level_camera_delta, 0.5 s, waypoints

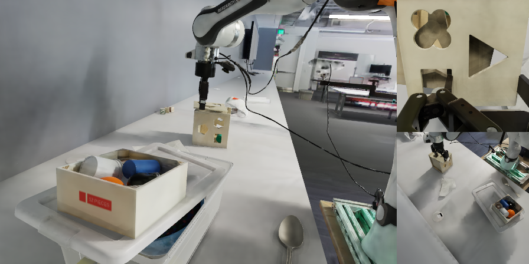R 27 185 945, -1 100 1, 1 1 -100, 79. Camera 341, 2 29 96, 100 -7 0

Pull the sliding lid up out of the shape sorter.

R502510497498496498460
